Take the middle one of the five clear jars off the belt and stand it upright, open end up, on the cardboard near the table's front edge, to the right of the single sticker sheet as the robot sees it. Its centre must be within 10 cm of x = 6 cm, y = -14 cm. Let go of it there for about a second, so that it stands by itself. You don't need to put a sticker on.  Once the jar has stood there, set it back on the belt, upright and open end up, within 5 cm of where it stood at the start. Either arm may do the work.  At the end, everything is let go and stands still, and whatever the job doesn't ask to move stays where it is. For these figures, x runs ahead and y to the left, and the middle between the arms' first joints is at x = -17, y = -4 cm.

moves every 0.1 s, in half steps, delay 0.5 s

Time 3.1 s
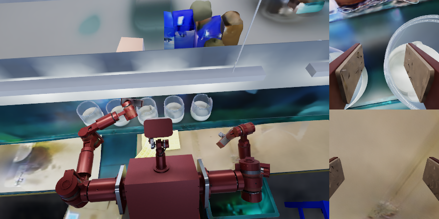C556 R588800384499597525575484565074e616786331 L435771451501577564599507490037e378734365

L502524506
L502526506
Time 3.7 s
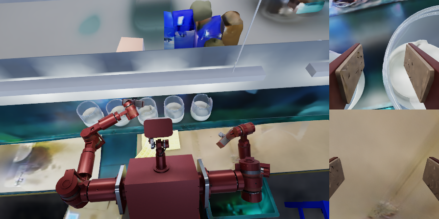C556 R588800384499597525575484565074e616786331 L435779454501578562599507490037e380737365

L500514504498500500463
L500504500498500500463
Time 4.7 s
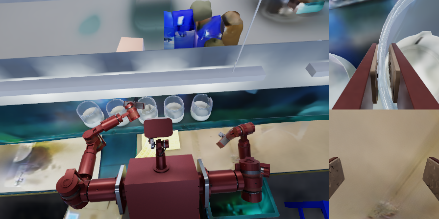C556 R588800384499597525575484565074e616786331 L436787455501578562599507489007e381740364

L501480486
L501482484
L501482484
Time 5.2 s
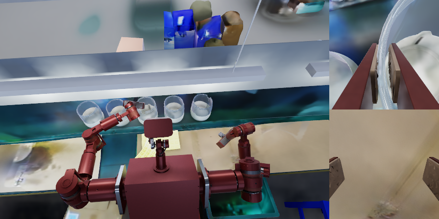C556 R588800384499597525575484565074e616786331 L435784454501579561599508489007e380738364

L501484482
L501484482
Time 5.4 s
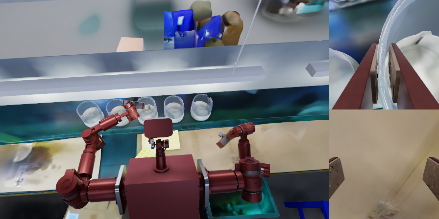C556 R588800384499597525575484565074e616786331 L436782452501579561599508489007e380738364

L501484482
L501490490
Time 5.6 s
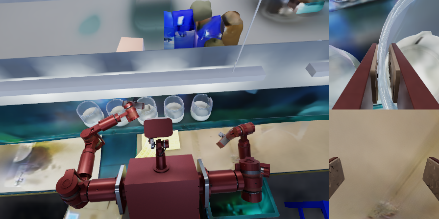C556 R588800384499597525575484565074e616786331 L436780450501579561599508489007e379737364

hold
hold
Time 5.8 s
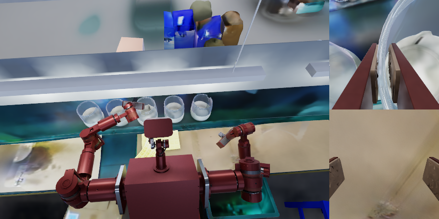C556 R588800384499597525575484565074e616786331 L436778448501579561599508489007e378737364

hold
L545498485500514500494e510496503
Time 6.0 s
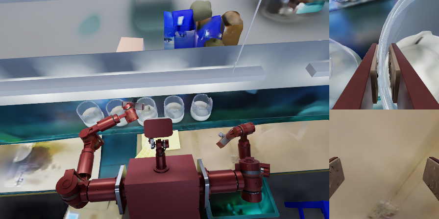C556 R588800384499597525575484565074e616786331 L436776445501579561599508489007e377737364

L655496430500556500494e532490508
L763498348500602500494e553482512
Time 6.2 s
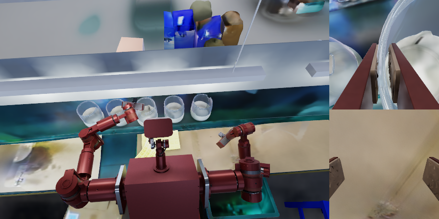C556 R588800384499597525575484565074e616786331 L436776445501579561599508489007e377737364

L797506264500626500494e567478513
L663504347500572498494e542486507
L624508328500568500494e538488505
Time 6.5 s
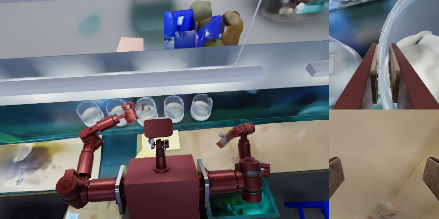C556 R588800384499597525575484565074e616786331 L439776444503579561598508485007e378736364

L641514261502592502494e552482504
L595514308496566498494e540486503
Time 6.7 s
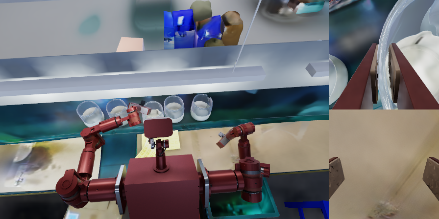C556 R588800384499597525575484565074e616786331 L459775434519579558591509459007e382735365

L529504434500524500494e512494501
L503500490
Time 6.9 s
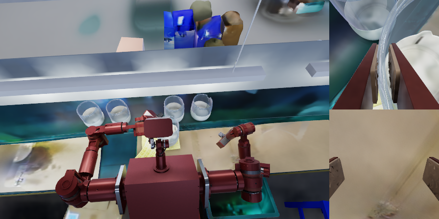C556 R588800384499597525575484565074e616786331 L487776411541579546567508426007e388733366

hold
hold
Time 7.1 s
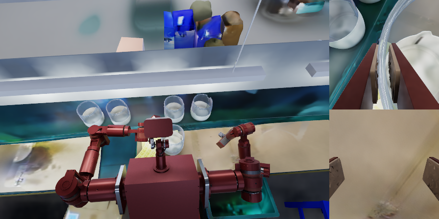C556 R588800384499597525575484565074e616786331 L505778381555579526534507406007e393731367

hold
L500506498
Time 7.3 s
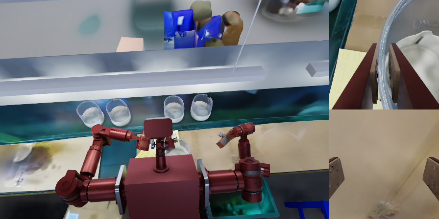C556 R588800384499597525575484565074e616786331 L508779374557579521524508403007e396730367

L500510500
L500510500
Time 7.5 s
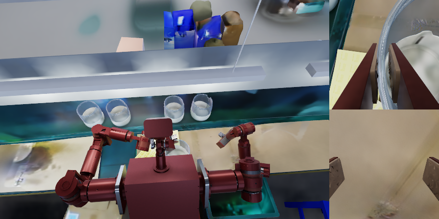C556 R588800384499597525575484565074e616786331 L508779373557579520523508403007e396730367

L500510500
L500508500
L500508500
L500508500
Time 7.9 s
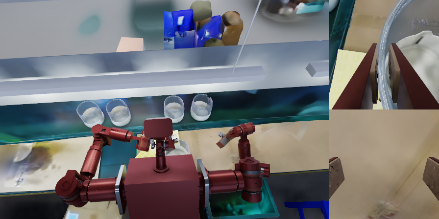C556 R588800384499597525575484565074e616786331 L508779373557579521523508403007e396730367

L500506500
L500506500
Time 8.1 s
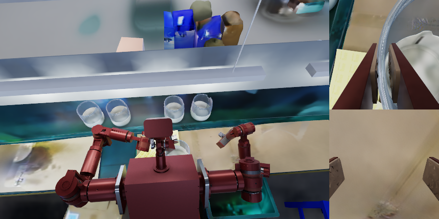C556 R588800384499597525575484565074e616786331 L508780373557579521523508403007e396731367

L500506500
L500504500
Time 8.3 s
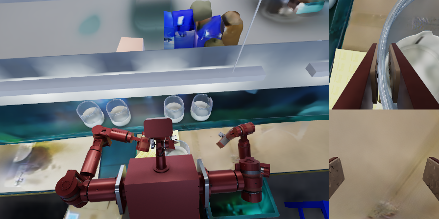C556 R588800384499597525575484565074e616786331 L508781373557579521523508403007e396732367

L500504500
L500504500
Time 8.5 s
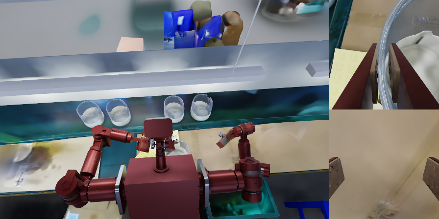C556 R588800384499597525575484565074e616786331 L508782373557579520523508403007e396732367

L500504500
L500504500
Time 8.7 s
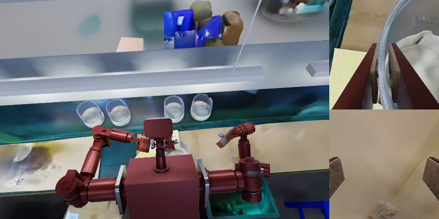C556 R588800384499597525575484565074e616786331 L508783373557579520523508403007e396733366

L500506500
L500506500
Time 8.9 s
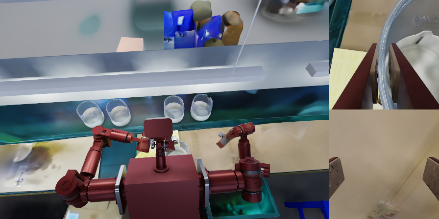C556 R588800384499597525575484565074e616786331 L508783373557579520523508403007e396733366

L500504500
L500504500
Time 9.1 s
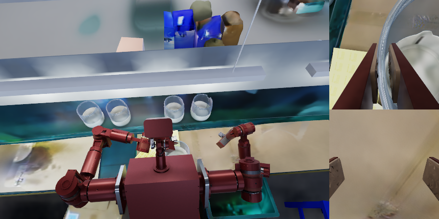C556 R588800384499597525575484565074e616786331 L508783373557579520523508403007e396733366

L500506500
hold
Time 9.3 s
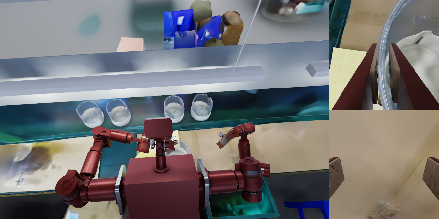C556 R588800384499597525575484565074e616786331 L508784373557579520523508403007e396734366

L500500500500500500530e498490502
L500500500500500500530e498490502
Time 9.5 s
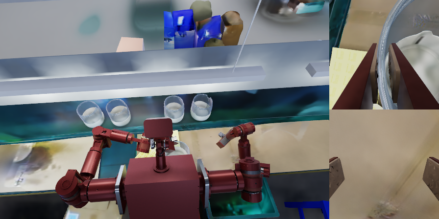C556 R588800384499597525575484565074e616786331 L508784373557579520523508403007e396734366

L500500500500500500511
hold
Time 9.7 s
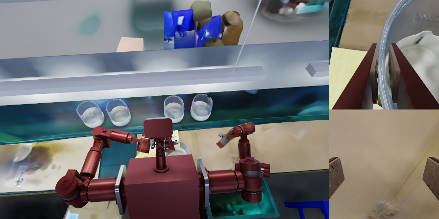C556 R588800384499597525575484565074e616786331 L508785373558579520523508403007e396734366

hold
hold
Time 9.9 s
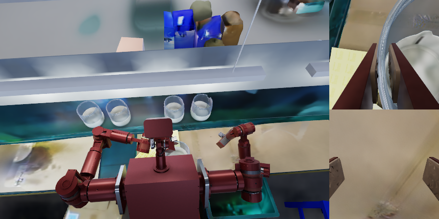C556 R588800384499597525575484565074e616786331 L509785373558579521524508403025e396734366

hold
hold
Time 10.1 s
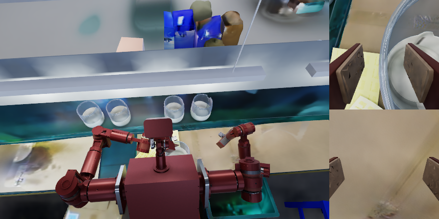C556 R588800384499597525575484565074e616786331 L509785373558579521524508403036e396733366

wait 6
L500500500500500500464
L500500500500500500464
L500500500500500500491
L500500500500500500494
L500500500500500500494
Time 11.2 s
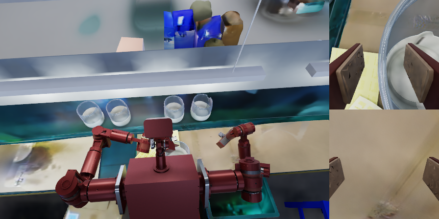C556 R589800384499597525575484565074e616786331 L509785373558579521524508403036e396733366

L500502500500500500494
L500490500
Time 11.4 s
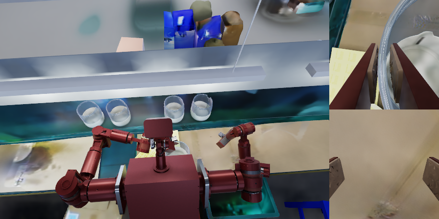C556 R589800384499597525575484565074e616786331 L509785373558579521524508403007e396733366

L500478500
L500474500
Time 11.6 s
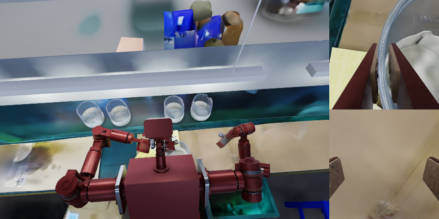C556 R589800384499597525575484565074e616786331 L509785373558579521524508403007e396733366

L500474500
L500474502
L502474500
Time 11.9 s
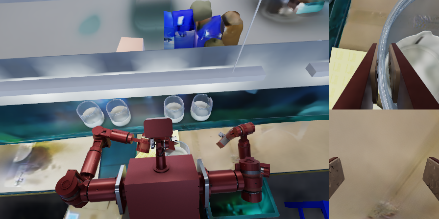C556 R589800384499597525575484565074e616786331 L508785373557579520524508403007e395733366

L502486500
hold
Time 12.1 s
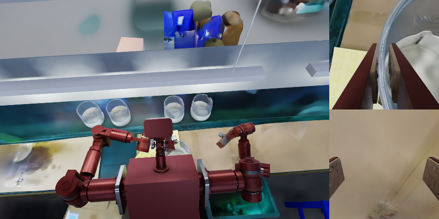C556 R589800384499597525575484565074e616786331 L508782374557579521524508403007e396731367

hold
hold
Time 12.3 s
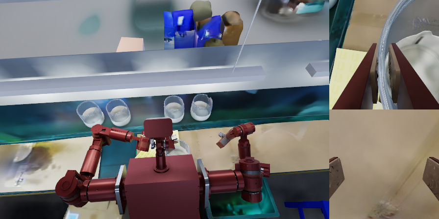C556 R589800384499597525575484565074e616786331 L508780374557579521524508403007e396730367

L488500525500492500494e492500499
L453504595498466502494e476496500
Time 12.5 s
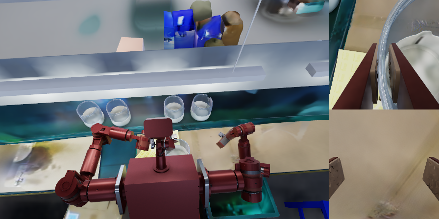C556 R589800384499597525575484565074e616786331 L508777374557579521524508403007e396728367

L404508674498434504494e460492501
L350504722500412506494e448490500
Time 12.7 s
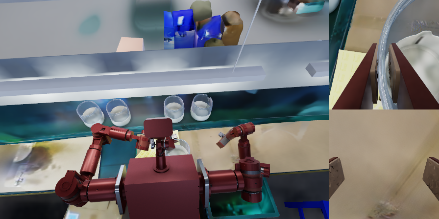C556 R589800384499597525575484565074e616786331 L508777373557579520524508403007e396728367

L301496735500402504494e440488498
L273490715502400500494e436488496
L270484675504406498494e442490494
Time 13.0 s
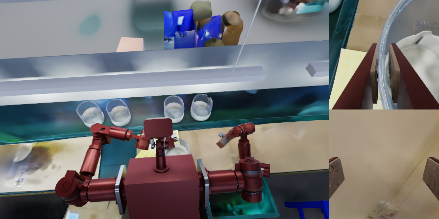C556 R589800384499597525575484565074e616786331 L504777382555580526535507406007e393728368

L303482621506426498494e454492493
L375488566504456500494e472494496
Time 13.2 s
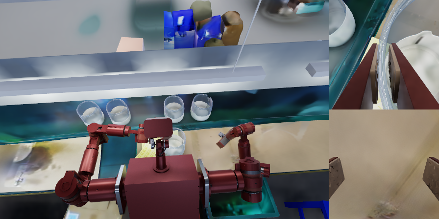C556 R589800384499597525575484565074e616786331 L489778406541581542564507423007e388727368

L454496521502484500494e490498497
L492498503
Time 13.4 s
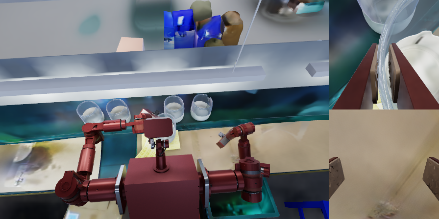C556 R589800384499597525575484565074e616786331 L471778425527581552583508445007e383726367

hold
hold
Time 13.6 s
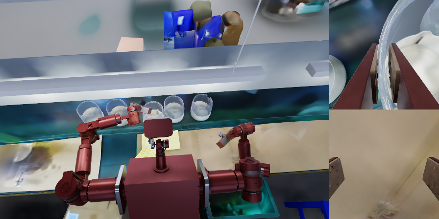C556 R589800384499597525575484565074e616786331 L446776442508580560597508476007e377725367

hold
L499506508
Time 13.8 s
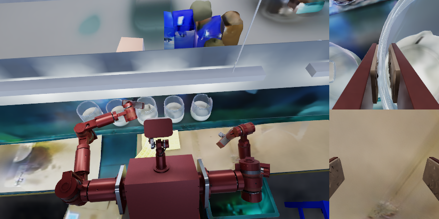C556 R589800384499597525575484565074e616786331 L436775448500579562599508489007e375724366

L499512516
L499516518
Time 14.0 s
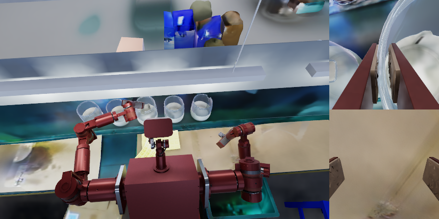C556 R589800384499597525575484565074e616786331 L436775448500579562599508489007e375724366

L499516516
L499510508
L500510506
L499512510
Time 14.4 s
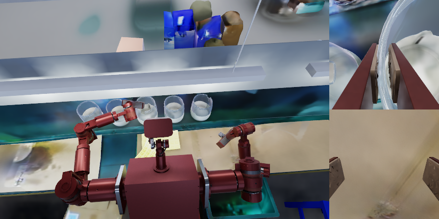C556 R589800384499597525575484565074e616786331 L436776449500579562599508489007e375725366

L499512510
L499510508
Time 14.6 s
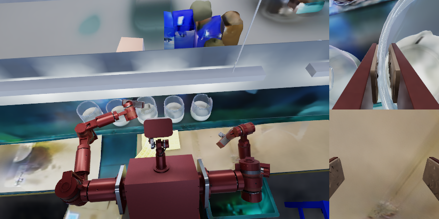C556 R589800384499597525575484565074e616786331 L436777451500579562599508489007e376725366

L500512506
L500512504
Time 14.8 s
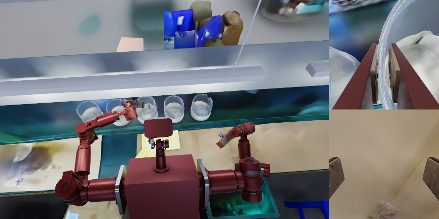C556 R589800384499597525575484565074e616786331 L436778452500579562599508489007e376726366

L500510504
L500508504
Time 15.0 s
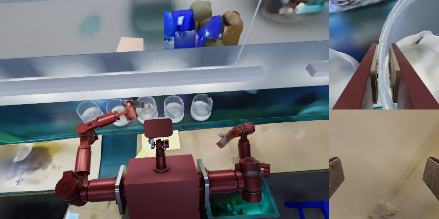C556 R589800384499597525575484565074e616786331 L435779453500579562599508489007e377726366

L500508502
L500508502
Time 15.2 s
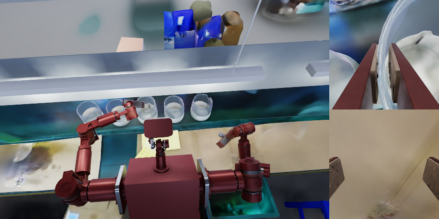C556 R589800384499597525575484565074e616786331 L435781453500579562599508489007e377727366

L500508502
L500506502
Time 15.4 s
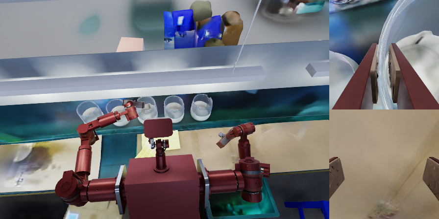C556 R589800384499597525575484565074e616786331 L435782454500579562599508489007e378727366

L500506502
L500506500
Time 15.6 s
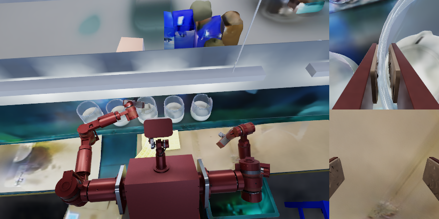C556 R589800384499597525575484565074e616786331 L435783454500579562599508489007e378728366

L500504500
L500504500
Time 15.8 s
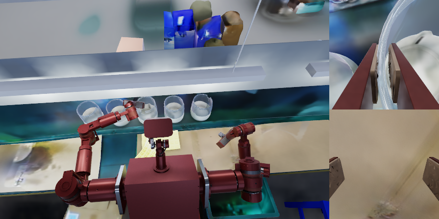C556 R589800384499597525575484565074e616786331 L435783454500579562599508489007e378728366

L500504500
L500506500
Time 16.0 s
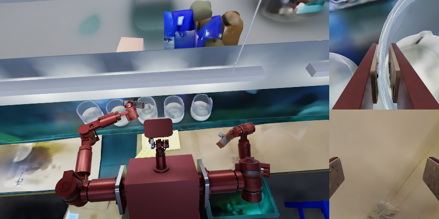C556 R589800384499597525575484565074e616786331 L435784455500579562599508489007e378728366

L500506502
L500504502
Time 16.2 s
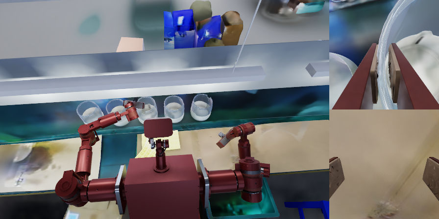C556 R589800384499597525575484565074e616786331 L435785455500579562599508489007e378729366

L500504500
L500504500
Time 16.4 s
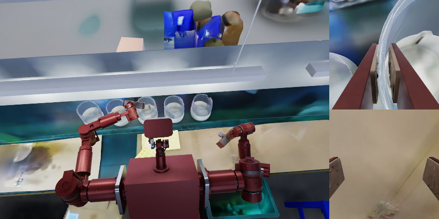C556 R589800384499597525575484565074e616786331 L435785455501579562599508489007e378729366

L500504500
L500504500
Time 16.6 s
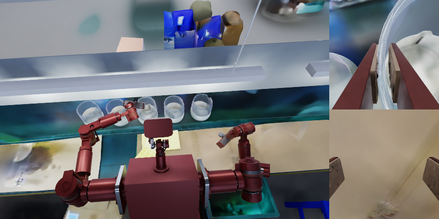C556 R589800384499597525575484565074e616786331 L435786455500579562599508489007e378729366

hold
hold
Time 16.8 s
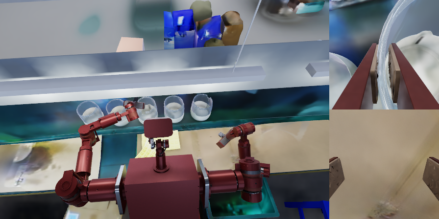C556 R589800384499597525575484565074e616786331 L435786455501579562599508489007e378729366

hold
hold
